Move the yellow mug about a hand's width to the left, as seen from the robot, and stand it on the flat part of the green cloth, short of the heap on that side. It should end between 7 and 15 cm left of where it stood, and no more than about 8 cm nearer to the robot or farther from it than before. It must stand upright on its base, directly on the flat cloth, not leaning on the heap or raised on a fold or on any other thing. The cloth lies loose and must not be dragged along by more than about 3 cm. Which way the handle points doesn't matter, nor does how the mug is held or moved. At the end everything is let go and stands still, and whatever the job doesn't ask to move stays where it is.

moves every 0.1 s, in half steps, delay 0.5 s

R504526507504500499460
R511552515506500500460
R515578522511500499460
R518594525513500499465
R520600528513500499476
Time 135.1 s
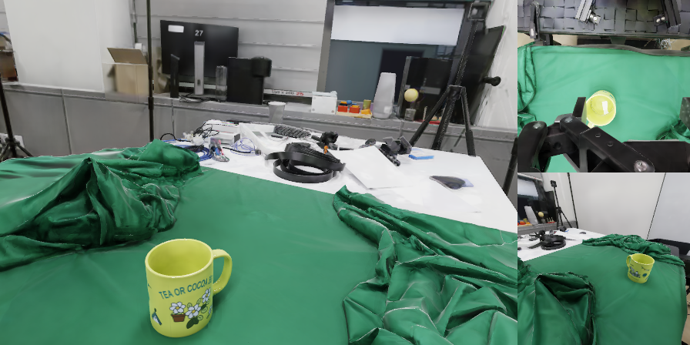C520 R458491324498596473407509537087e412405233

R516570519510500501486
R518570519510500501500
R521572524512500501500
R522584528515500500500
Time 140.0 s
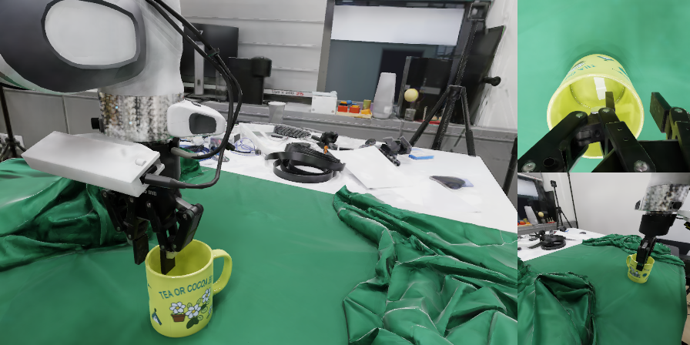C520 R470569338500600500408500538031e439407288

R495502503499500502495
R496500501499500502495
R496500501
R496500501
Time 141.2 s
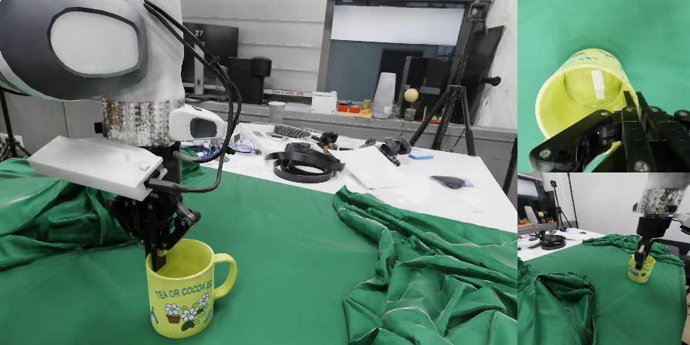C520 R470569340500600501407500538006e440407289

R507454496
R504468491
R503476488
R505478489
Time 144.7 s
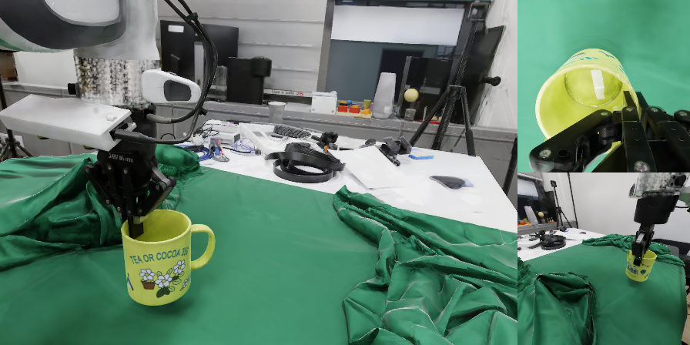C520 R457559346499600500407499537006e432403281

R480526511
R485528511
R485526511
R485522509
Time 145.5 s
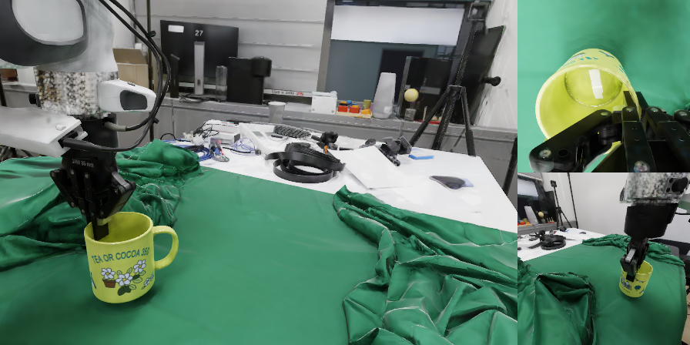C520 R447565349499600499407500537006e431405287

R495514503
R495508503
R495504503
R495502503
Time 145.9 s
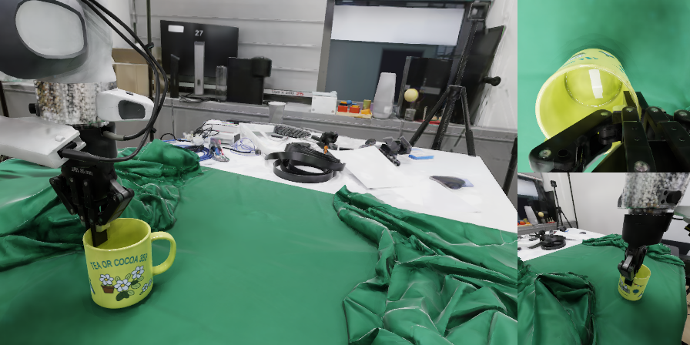C520 R446567349499600499407500537006e432407290

R495502503
R496502501
R496502499
R496502499
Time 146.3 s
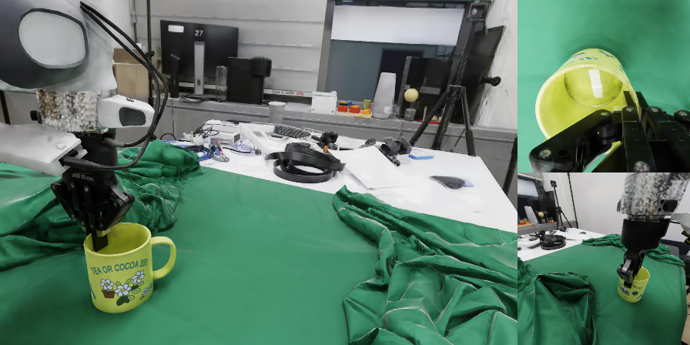C520 R446569349499600499407500537006e433408292

R497502497
R497502495
R497502495
R497502495
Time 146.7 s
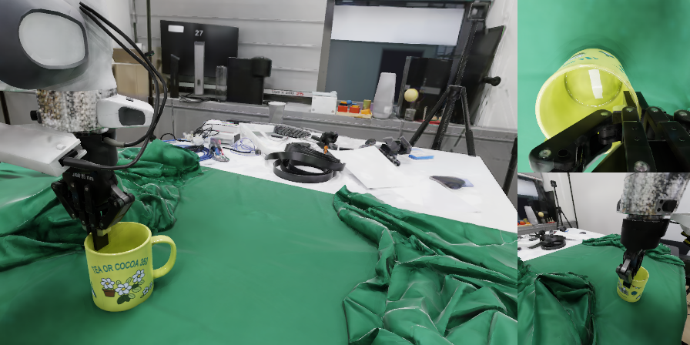C520 R446569350500600500407500538006e433408292

R497502495
R499502496
R499502496498500499530
R499502496498500499530
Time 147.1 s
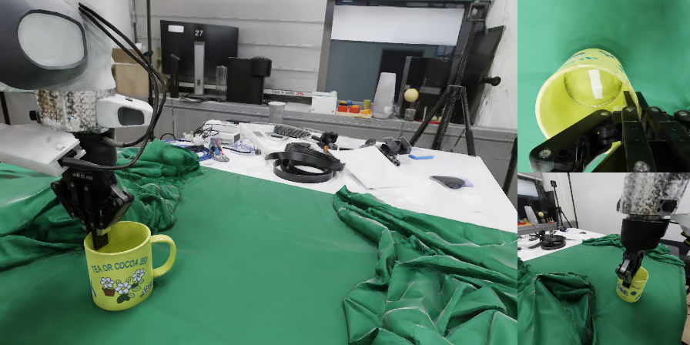C520 R446569350500600501407499538006e433408292

R499500496498500499527
R502496499500500500517
R504478501500500500508
R506462502
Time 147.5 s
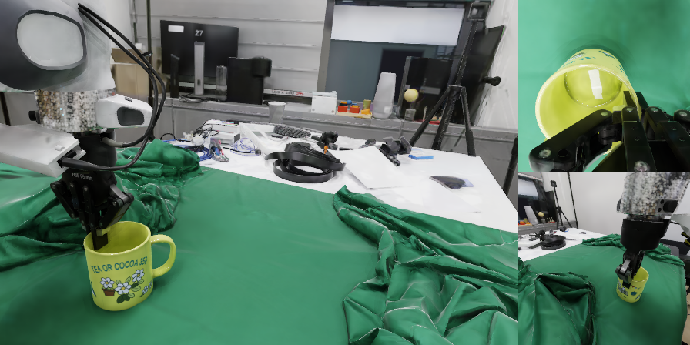C520 R445569350500600501407500538013e432408292

R506422502
R505386497
R503354495
R502336492
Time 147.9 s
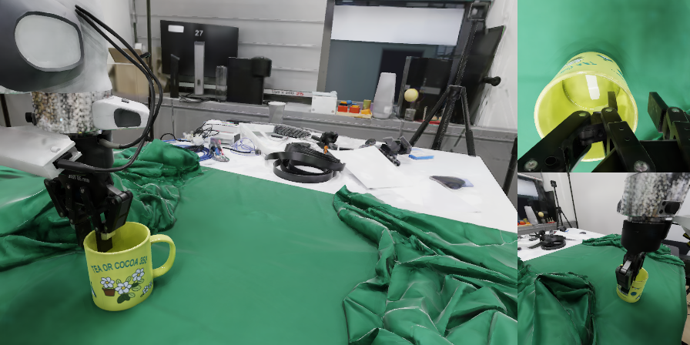C520 R445569350500600500407500537036e432407291

R501372490
R498414485
R496456482
R494482482
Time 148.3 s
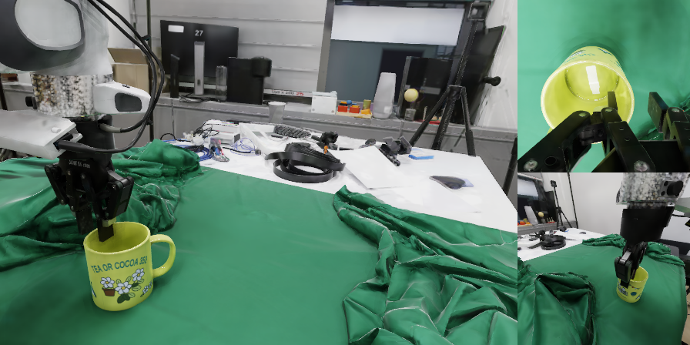C520 R445560351500600500407500537036e430404283

R496490484
R497490489
R498488493
R501488496
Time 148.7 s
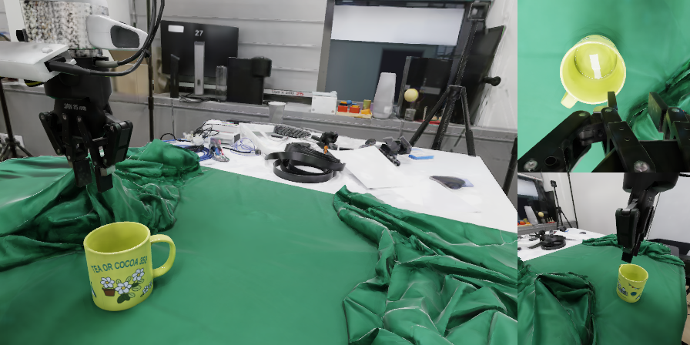C520 R446545351502600502407501537036e426401267

R502490499
R502494499
hold
hold
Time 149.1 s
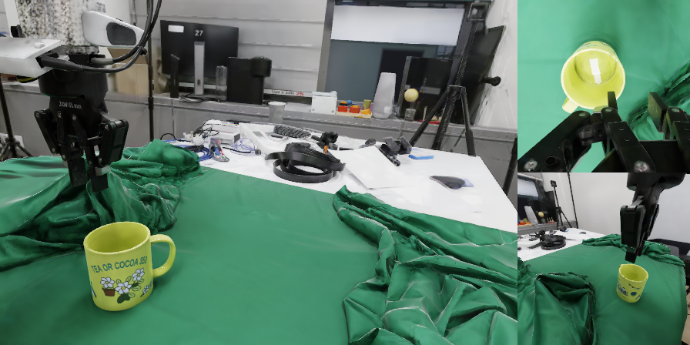C520 R445545350500600500408500538036e425400265

hold
hold
hold
hold
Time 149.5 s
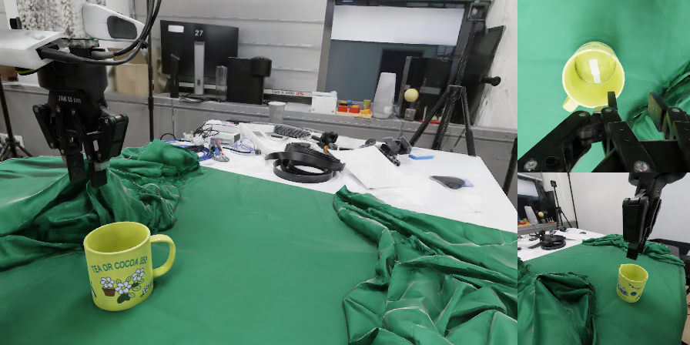C520 R445544350500600500407500538036e424400264

hold
hold
hold
hold
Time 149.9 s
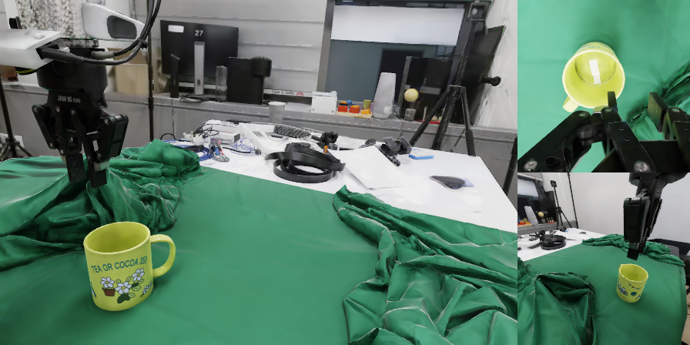C520 R445544349500600500407500537036e424400264

hold
hold
hold
hold
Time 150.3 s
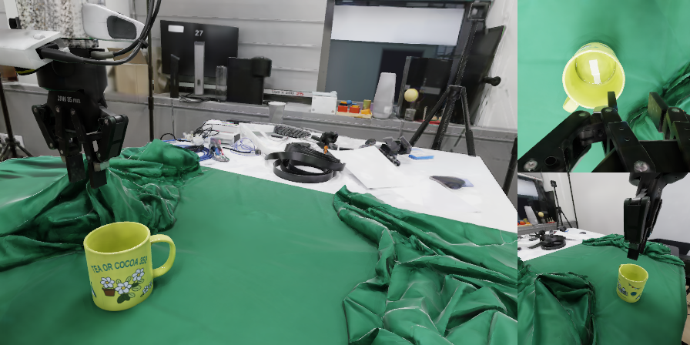C520 R445544349500600500407500537036e424400264

hold
hold
hold
hold
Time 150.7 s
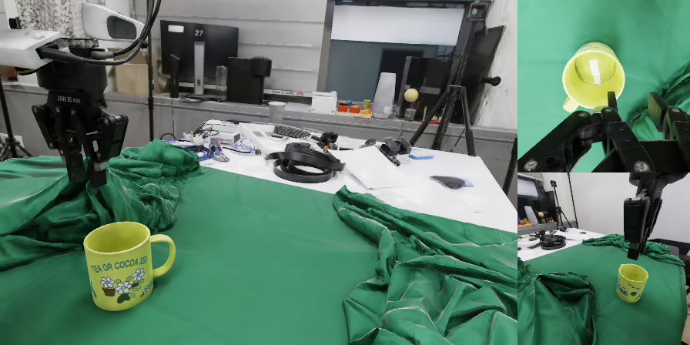C520 R445544349500600500407500537036e424400264

done
